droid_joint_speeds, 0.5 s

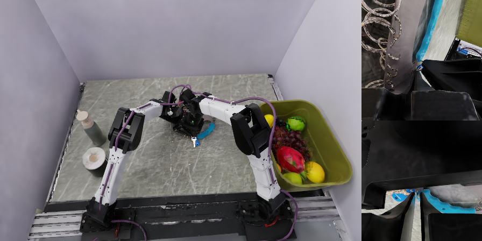R joints 33 127 97 -50 -8 -30, 362 -64 31, 7 21 -97, 90 -44 -3, 8. L joints -26 147 109 -35 58 -20, 372 -47 21, -23 -83 -50, -15 -48 87, 2. Camera -141 19 881, 57 -2 -82, -6 -100 -2

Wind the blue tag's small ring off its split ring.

[0.00, 0.02, 0.01, 0.01, 0.00, 0.00, 0.90, 0.00, 0.01, 0.02, -0.01, 0.01, 0.01, 1.00]
